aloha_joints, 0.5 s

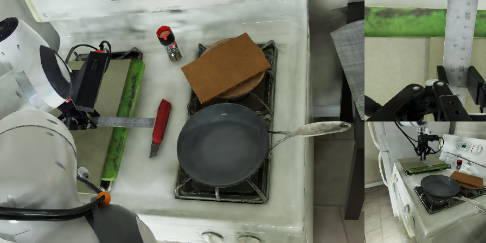R joints -1 22 22 -95 -10 116 -54, 631 203 114, 2 -1 -100, -98 22 -2, 27. Camera 109 -230 901, 50 22 -84, -5 -96 -28
[-0.020, 0.376, 0.388, -1.662, -0.174, 2.032, -0.946, 0.30]

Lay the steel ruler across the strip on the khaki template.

[0.053, 0.481, 0.390, -1.515, -0.205, 1.972, -0.874, 0.00]
